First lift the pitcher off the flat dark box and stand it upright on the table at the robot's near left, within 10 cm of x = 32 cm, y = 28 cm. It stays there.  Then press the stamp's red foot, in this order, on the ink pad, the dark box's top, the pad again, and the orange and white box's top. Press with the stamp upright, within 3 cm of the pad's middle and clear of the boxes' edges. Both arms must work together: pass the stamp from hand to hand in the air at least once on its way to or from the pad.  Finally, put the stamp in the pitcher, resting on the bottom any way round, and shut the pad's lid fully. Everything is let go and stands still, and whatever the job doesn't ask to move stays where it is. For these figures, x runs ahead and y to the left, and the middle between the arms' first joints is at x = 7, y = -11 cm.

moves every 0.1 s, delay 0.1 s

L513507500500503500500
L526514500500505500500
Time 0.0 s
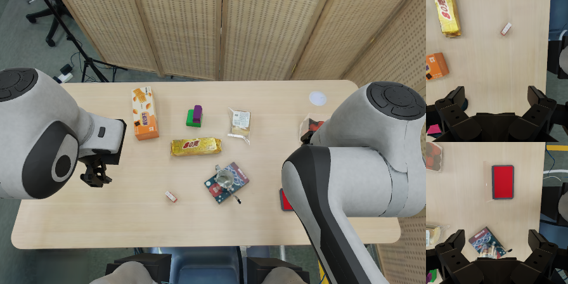C569 R561649289501600498499498400085e558563172 L437649295500600497495497400085e432563180

L538521500501508500500
L546526500501508499500
L548529499501508499500
L536523499501505499500
L535523499501505499500
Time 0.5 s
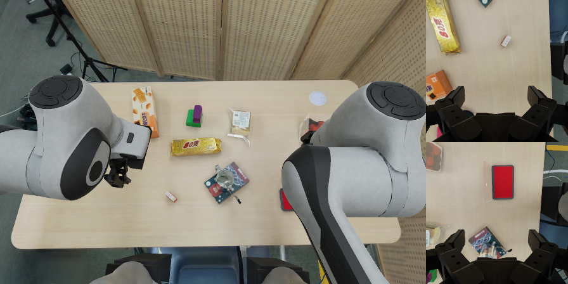C569 R561649289501600498499498400085e558563172 L450655296499600497484497401085e431561183

L537523499501505499500
L542525499501506499500
L535522498501505499500
L536523498501505499500
L538524499501506499500
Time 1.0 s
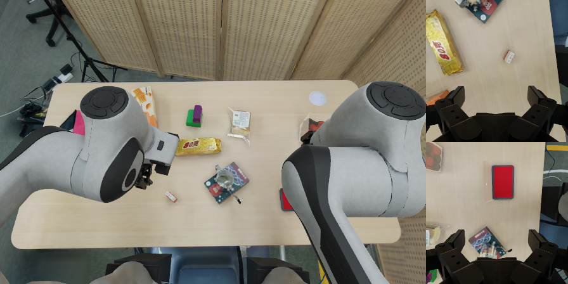C569 R561649289501600498499498400085e558563172 L463662296499600497475497403085e432559190

L542526499501506499500
L535522498501505499500
L536523498500505499500
L538523499501505499500
L543524501501506499500
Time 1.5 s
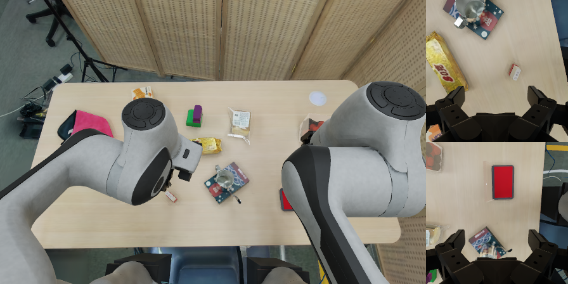C569 R561649289501600498499498400085e558563172 L476670296499600498466498406085e434557198

L537519501500505499500
L539520501500505499500
L541521502500505499500
L545523502500506499500
L538520501500505499500
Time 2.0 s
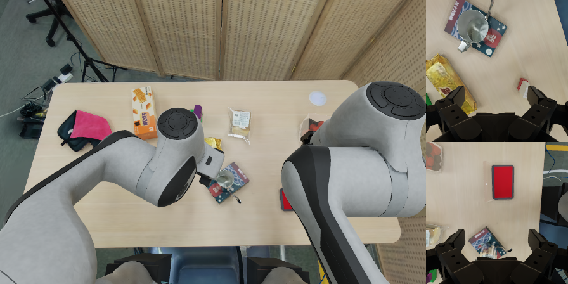C569 R561649289501600498499498400085e558563172 L489677296499600499458499409085e438556207

L538521502500505499500
L536520503500505499500
L535519504501505500500
L532517503501504500500
L526514503501503500500
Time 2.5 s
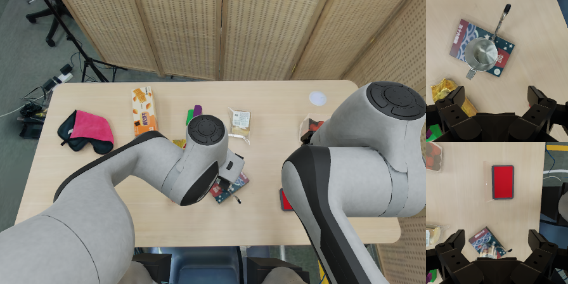C569 R561649289501600498499498400085e558563172 L502684296500600499450499413085e443556217

L521512503501503500500
L517510503
L514508503501502501500
L513507502
L512506502
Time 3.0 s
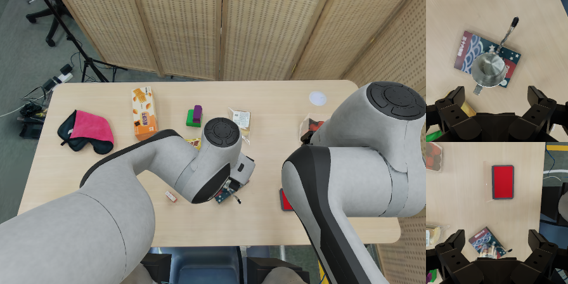C569 R561649289501600498499498400085e558563172 L508688296500600498447499415085e446557224

L512506502502501500500
L512506502
L510506502
L507504501
L505503501
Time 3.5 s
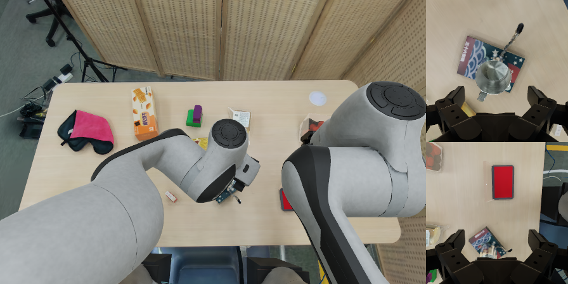C569 R561649289501600498499498400085e558563172 L512689296500600499445499416085e448557226

L503502501
L503501501
L502501501
L502501501
hold
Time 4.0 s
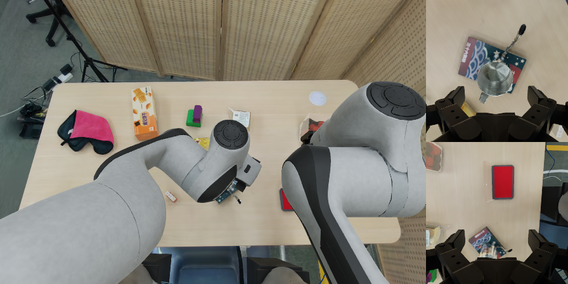C569 R561649289501600498499498400085e558563172 L512690297500600500446500416085e448557227

hold
hold
hold
hold
L500510500
L501521500
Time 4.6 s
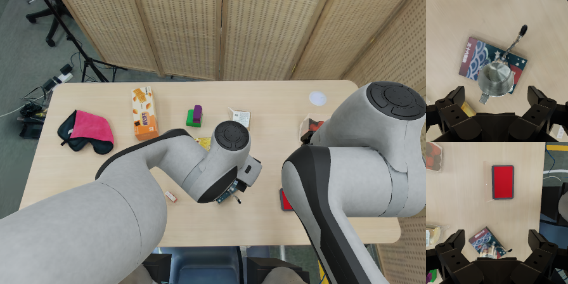C569 R561649289501600498499498400085e558563172 L513690297500600500446500416085e448558228

L502529499
L501532498
L500530497
L499522498
L498517499
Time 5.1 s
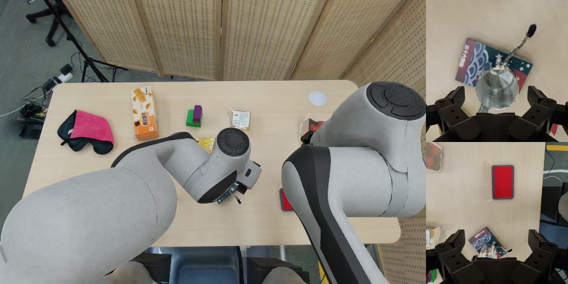C569 R561649289501600498499498400085e558563172 L514699296500600500446500416085e451560235

L498513500
L497511501
L497511501
L497511501
L497510501
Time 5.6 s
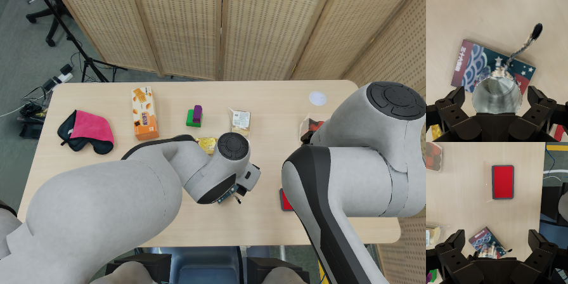C569 R561649289501600498499498400085e558563172 L514704296500600500446500416085e453561239

L497507501
L497504501
L497500502
L497498502
L498497502500501500460
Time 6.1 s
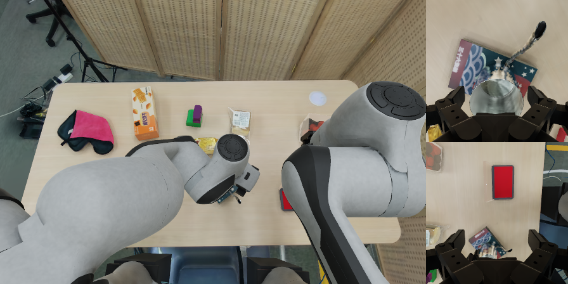C569 R561649289501600498499498400085e558563172 L514706296500600500446500416085e453562241

L498497501500501500460
L498497501500501500460
L498498501500501500460
L498498501500501500460
L497498500500501500460
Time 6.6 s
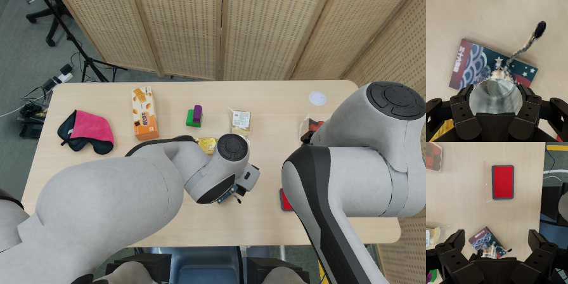C569 R561649289501600498499498400085e558563172 L514706296500600500446500416061e453562241

L498498500500501500460
L498498500500501500460
L498498499
L498498499
L499498499
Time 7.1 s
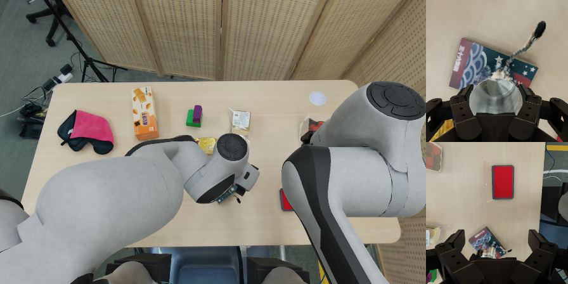C569 R561649289501600498499498400085e558563172 L514706296500600500445500416061e453562241

L499498499
L499498499
L499499498
L499499498
L499500498
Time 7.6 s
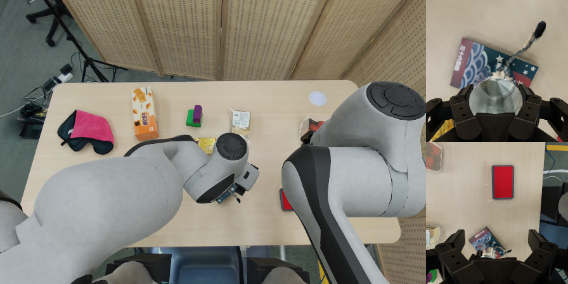C569 R561649289501600498499498400085e558563172 L514705297500600500445501416060e453562240

hold
hold
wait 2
L500485500
L500471500
L497457500
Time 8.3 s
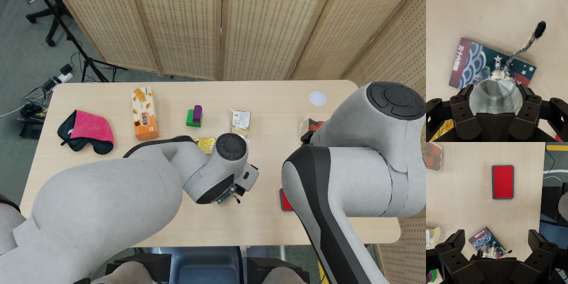C569 R561649289501600498499498400085e558563172 L514704296500600500445500416060e453561238

L495448500
L492445500
L493459500
R495502500499497500474 L480472500
R490503500498494501474 L467484499
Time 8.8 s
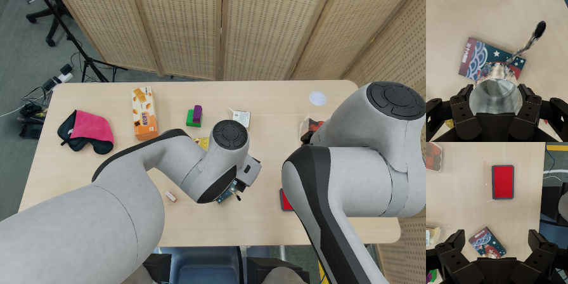C569 R561649289501600498499498400084e558563172 L512688296501600500445500416060e447557225

R485505500497491501477 L455491499
R486505500497492501486 L461494500
R480508501496490502494 L459496500
R476510501495487502500 L457497499
R471511501494484503500 L452498499
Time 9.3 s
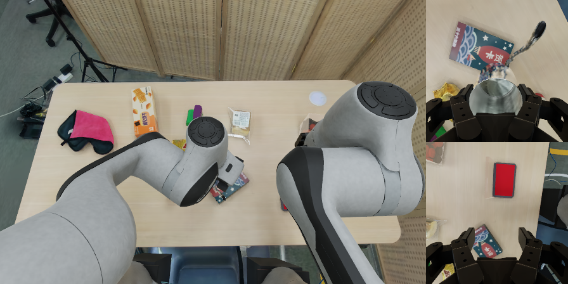C569 R558650289501600497508497400059e559563173 L500685296501600499445500416060e442556217

R475509502494487503500 L460498500
R474509503494487503500 L459498500
R473509503493486503500 L457498500
R470510503493484503500 L453498500
R475508502493487503500 L461498500
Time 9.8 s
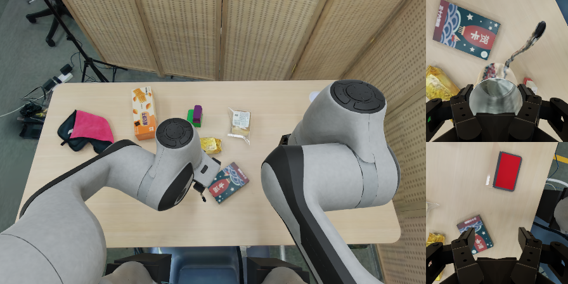C569 R550653289500600493524493403059e561561178 L485685295501600499445500416060e438555210

R474509502493486503500 L459497500
R473509501493485503500 L457497500
R470510501492484503500 L452497500
R474508501493487502500 L459497501
R474508501493487502500 L457497501
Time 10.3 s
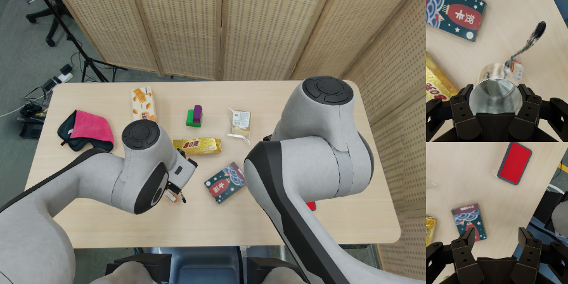C569 R542656290500599488541489409059e562559184 L470685294502600499446500416060e435556204

R473508500492485502500 L454497501
R471509500492484503500 L448497501501501503490
R475508499493487503500 L456497502501501503490
R474508499492487502500 L455497502501501503490
R474508500492486502500 L453497501501501503490
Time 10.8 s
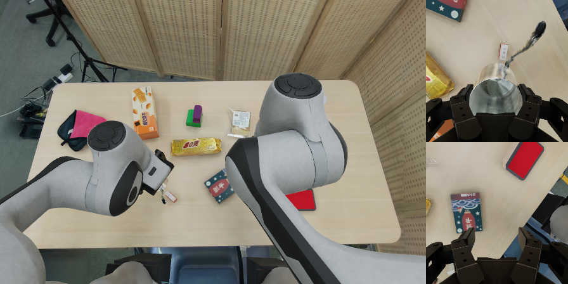C569 R535659290501599483555486418059e562557191 L455685294503600499446500416060e432557199

R471509500491484503500 L448498501501501503490
R475508499492487502500 L456498501501500503490
R474508499492486502500 L454497500501500503490
R473509499492485502500 L452497500501501503490
R470509499491484503500 L447497499501501503490
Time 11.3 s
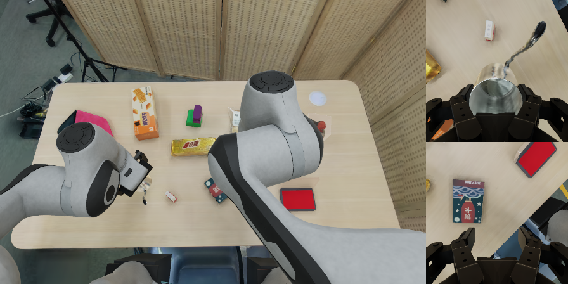C569 R527661290503598479569483429059e561556198 L441685293503600499446501416060e431557195

R475508499492487502500 L455497499501501503490
R475508499492487502500 L454497496501500503490
R474509499492486502500 L452497494501501504490
R471509499491484502500 L447497492501501504490
R475508499492487502500 L455497493500500503490
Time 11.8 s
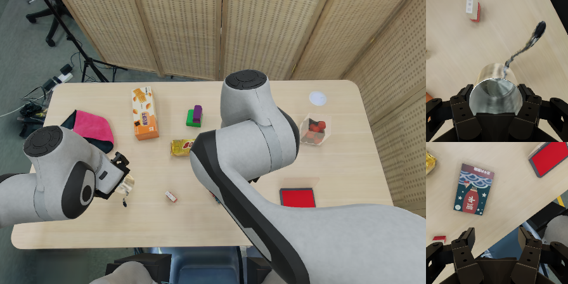C569 R519664291505597475580481443059e559555205 L426685292503600500445501416060e431558193

R474508499492487502500 L454497491500500503490
R474509499491486502500 L453497488500500503490
R471509499491484502500 L448497486500501504490
R475508498492487502500 L456497488500500504490
R474509499492487502500 L456503487500500503490
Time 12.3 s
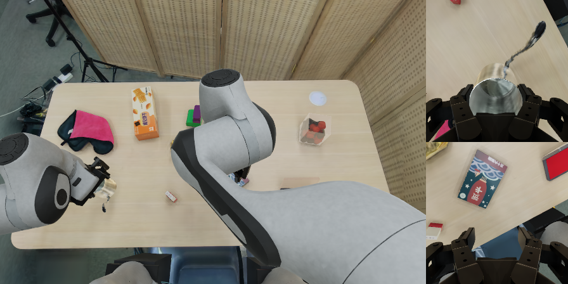C569 R512667291508595471589480459059e555555212 L412685288503600500445501416060e431559191

R473509499491485502500 L455508485500500503490
R471510499491484502500 L450513483500500503490
R476508499492488501500 L459512488500500504490
R475509499492487501500 L468524494500500504490
R474509499492485501500 L477535498500501504490
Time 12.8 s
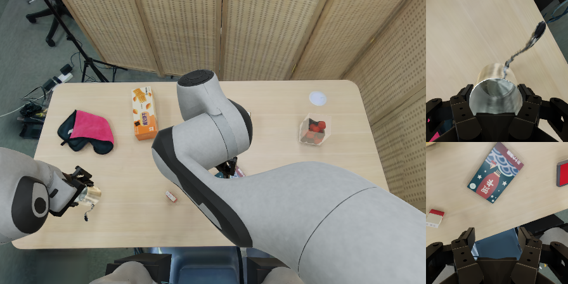C569 R504669291511594467595480475059e551556219 L400687282504600500446502416060e431558191

R472510499491483501500 L481546500499501504490
R466512500490479501500 L483550499498501504490
R461515501490476501500 L485549500498501504490
R458517503489474501500 L487540502498501504490
R457518504489473501500 L488532503498501503490
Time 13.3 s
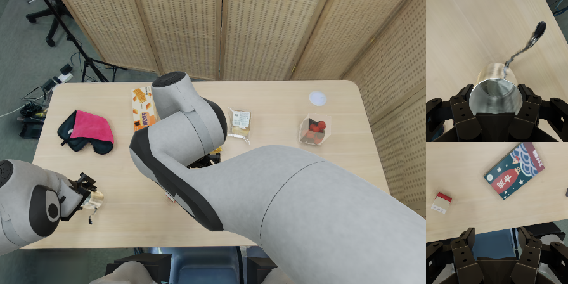C569 R493672290516592463598483499059e546559228 L397701281502600501446502416060e428556205

R458519505489472501500 L489525504
R458519506489472501500 L489521506
R458519506489471501500 L489515507
R458518506490471500500 L488510507
R457518507490472500500 L488506507
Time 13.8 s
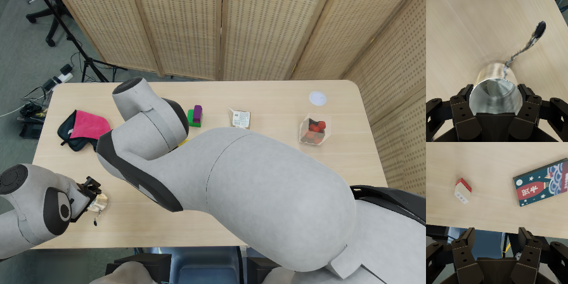C569 R477678291525589461594488533059e536565240 L398709280502600500445501416060e425556217

R457518507490472500500 L488503507
R457521507490472501500 L489502507
R458524507490472501500 L489502507
R467533505491477500500 L491503506
R476538503493482499500 L493503504
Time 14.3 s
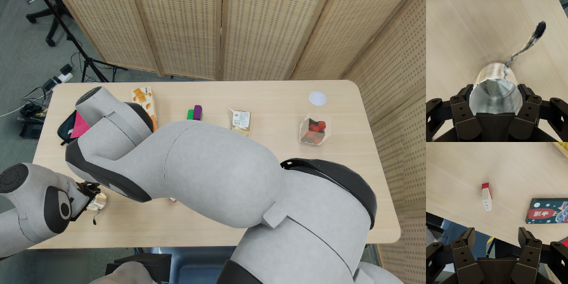C569 R462684291534586463577496563059e526575249 L396709281501600500445501416060e425556220

R485539502494487499500 L497502501
R490535502495490498500 L499501500
R492527503497493499500
R494522503498495499500
R495518503499496500500 L502499499
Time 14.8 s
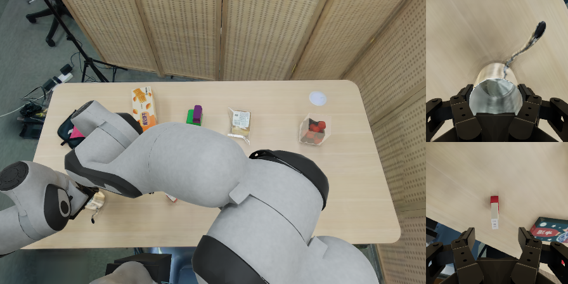C569 R458695291540584463569500573059e519583255 L394710282500600499445500416060e424556222

R496516502500497500500 L502499499
R496516502 L502499499
R497516501 L502499499
R498516501 L502499499
R498517500 L502499499
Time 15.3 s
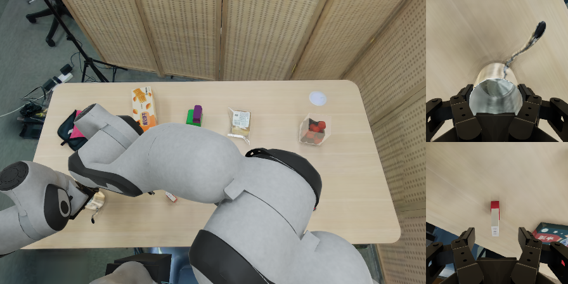C569 R458699291540584463568500574059e518586257 L394710282500600499445500416060e424556222

R498515500 L502499499
R499512500 L502499499
R499509500
R499508501
R499507501
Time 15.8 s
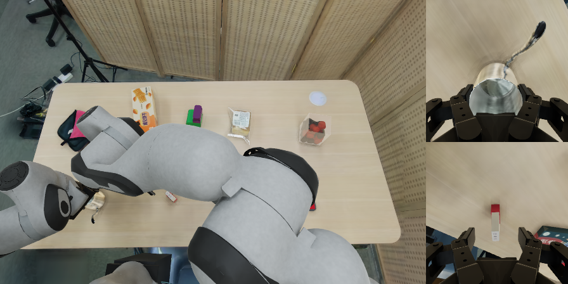C569 R458702291540584463568501574059e518587257 L394710282500600499445500417060e424556222

R499507501
R498506500
R498505500
R499503500
hold
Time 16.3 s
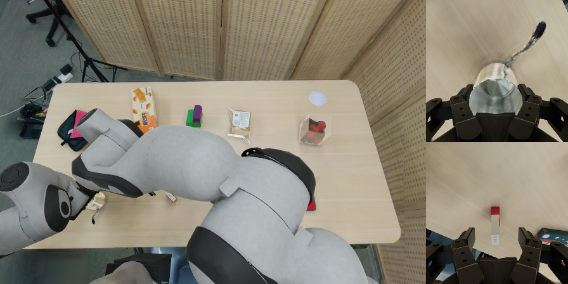C569 R458703291541584464566500575059e517587258 L395710282500600500445500417060e424556222

R499499502
R499498502
R499498501
hold
hold
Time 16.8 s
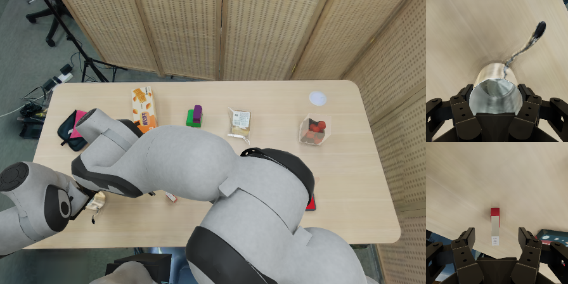C569 R457703291541584464566500575059e517588258 L395710282500600500445500417060e424556222

hold
hold
R504508496499499500488 L499500500500499500524
R507515493499499500488 L500500500500499500524
R510523489499499500490 L500500500500499500524
R513529487 L500500500500500500518
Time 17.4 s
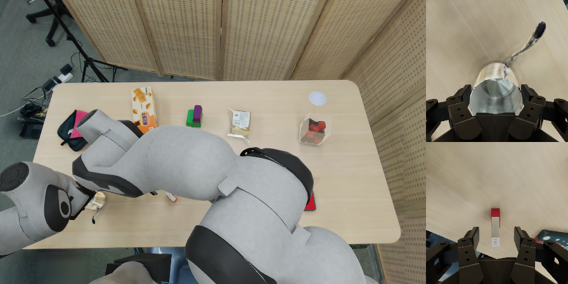C569 R458705290541584464566500575048e517588258 L395710282500600500445500416071e424556222

R514530486500498500500 L500500500500500500509
R514528487
R511518491
R508510495
R506503498
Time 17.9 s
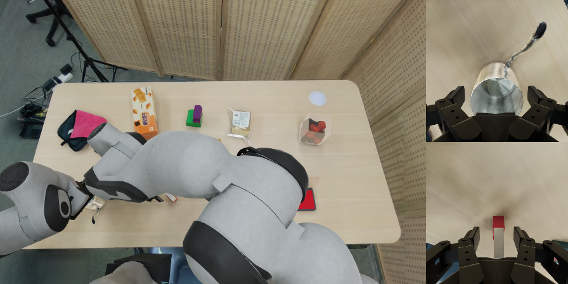C569 R461715286543583463564501576047e516590259 L395710282500600500445500416085e424556221

R504500500
R504499500502500501460
R504499500502500501460
R505499499501500501460
R505498499501501500464
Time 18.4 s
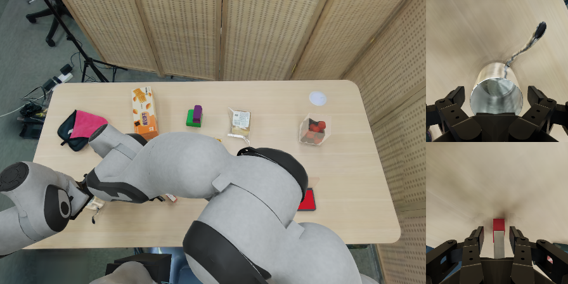C569 R461716286542583464564501577031e516590259 L395710282500600500445500416085e424556221

R505496499501501500473
R503496500501500500482
R501497500501500500483
R500498500500500500484
R499500500500500500484
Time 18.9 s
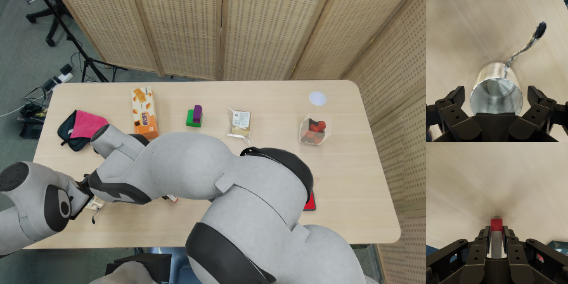C569 R462715286542584465564500577017e517588258 L395710282500600500445500416085e424556221

hold
R499502499
R499502500
R499502500
R499486500
R498472500
R501457501500504500490
R505446499499508499490
R507443497498511499490
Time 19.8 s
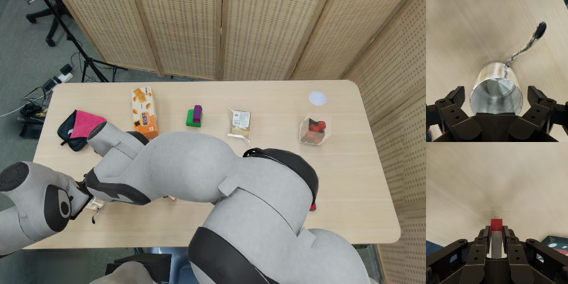C569 R462710287541585466565499576017e519586257 L395710282500600500445500416085e424556221

R512455496498517500490
R517468496497523500490
R521480495497527500490
R523487496496529499490
R521490497497530500490 L500487500
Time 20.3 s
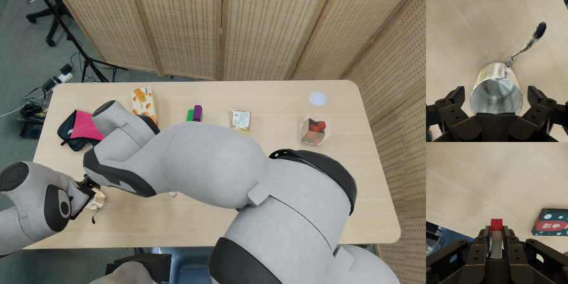C569 R466696289532585458580499560017e526578254 L395710282500600500445500416085e425556220

R519491498498530500490 L500473500
R515491498499527501490 L500458501
R513490497500524501490 L499447503
R510490497500522501490 L500441503
R506491496500516501490 L501455503503499501500
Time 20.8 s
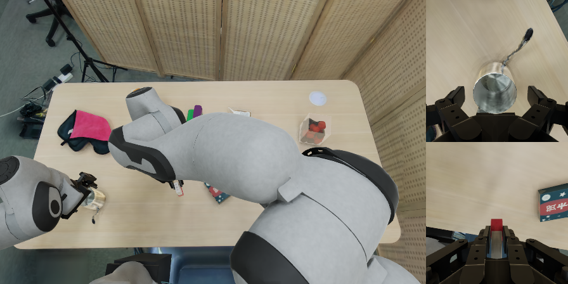C569 R473694290517584448595499530017e532574253 L395701281501600498445498417085e427556209

R506491496499516501490 L511459502502495500500
R507492497499518501490 L521463501501491498500
R508492498499519501490 L528464501501489497500
R510491500500521501490 L538470503502486496500
R511490500500522501490 L546476504502483495500
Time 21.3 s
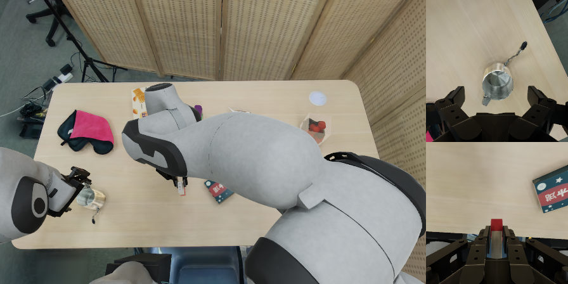C569 R477693291507584446599499511017e536571250 L399687281501600498451499413085e432559191

R510490499500521501490 L549483504502483494500
R510490499499521501490 L553488503502482493500e496513469
R510490499499522501490 L554490502502482493500e494513471
R509490499500521501490 L551491502502483493500
R509490500500521501490 L553490502502482493500
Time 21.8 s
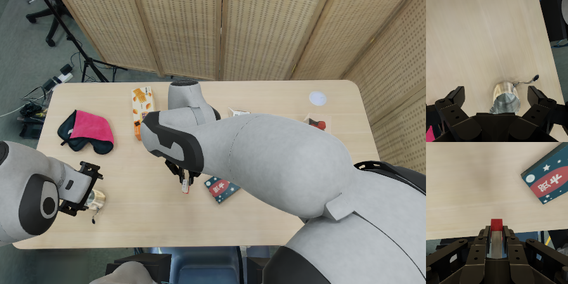C569 R482691292493584446599499486017e541567246 L414681282507600499471501404085e434562180

R510490500500522501490 L554489501502481493500
R508490500500520501490 L551489501502482493500
R509490500500521501490 L552489501502482493500
R510489500500522502490 L554488501502482492500
R509490500500521502490 L551489501501483493500
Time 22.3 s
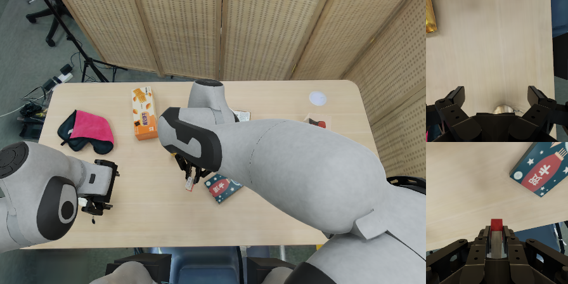C569 R486689294481584450593499463017e545564241 L430678283513599502493503400085e433566174

R510490501500521502490 L552489500501483493500
R510489501500522501490 L553490499501482492500
R508490501499520501490 L551491498501483492500
R509489501500521501490 L551492497501482493500
R509489502500521501490 L552493496500481493500
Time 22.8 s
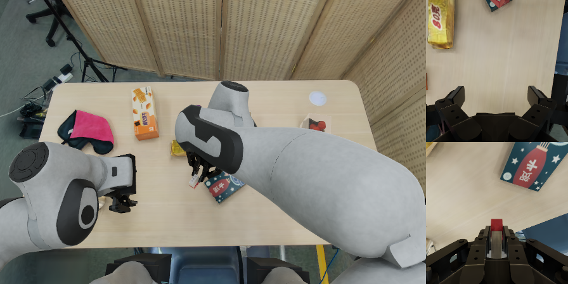C569 R491688295469584456581499441017e548561236 L447673285519598507515504401085e433568169

R508490501500520502490 L547495496500483493500e495508488
R509489501500520502490 L548495497500483493500
R509489502500521502490 L551494499501483493500
R508489502500520501490 L552493502501483493500
R507490501500517501490 L552493507502486494460
